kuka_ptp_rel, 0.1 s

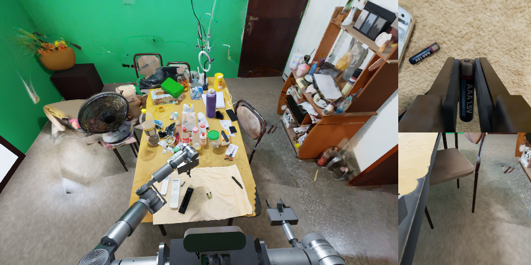R joints 60 -72 -76 -118 27 24 -6, 366 -436 72, 92 -2 -38, -2 -100 1, 80. L joints -145 -105 145 -53 -36 99 -78, 584 105 101, 0 1 -100, 43 -90 0, 9. Camera -63 36 1266, 66 -2 -75, -5 -100 -2

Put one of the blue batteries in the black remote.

L: PTP_REL {A1 0.49, A2 0.26, A3 -0.14, A4 -0.61, A5 0.06, A6 -0.14, A7 0.41}
L: GRIP(0.0)
